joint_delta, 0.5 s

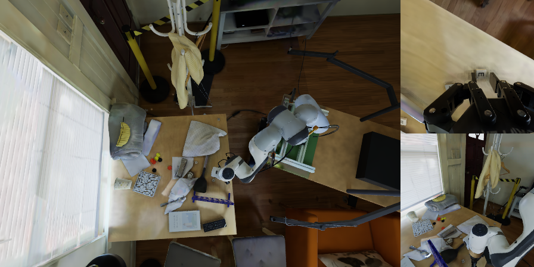R joints 46 41 8 -108 -12 148 12, 360 508 17, 0 0 -100, -78 63 0, 32. Camera 494 621 1552, 8 -23 -97, -94 -34 0

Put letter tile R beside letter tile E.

R468454503541526413463499
